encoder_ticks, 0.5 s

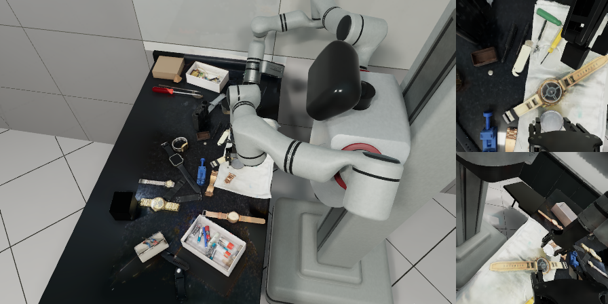R joints 18 67 -115 -79 -57 -71 46, 275 -174 114, 1 76 -65, 76 42 49, 56. L joints -94 -114 143 53 98 76 -172, 283 -53 35, 0 0 -100, -99 -11 0, 48. Camera 211 563 966, 10 -57 -82, -98 -17 0
2256,2812,735,1150,1395,1241,2571,56,981,750,3672,2654,3161,2914,93,48

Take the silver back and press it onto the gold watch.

2236,2881,765,1252,1472,1164,2468,57,1191,947,3594,2905,3102,2855,94,42
